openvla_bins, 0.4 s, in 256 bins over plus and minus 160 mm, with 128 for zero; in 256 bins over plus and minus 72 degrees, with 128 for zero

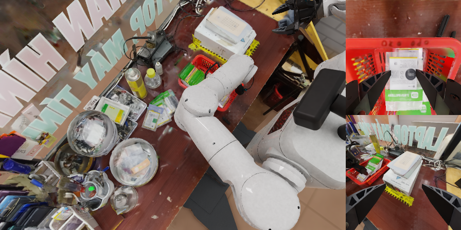R 456 -413 989, -79 6 61, 14 -95 27, 89. L 232 -116 1075, -7 22 97, -59 78 -22, 68. Camera 1052, -1 -28 -96

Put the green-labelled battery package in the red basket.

128 128 128 128 128 128 253 127 129 134 128 128 128 150
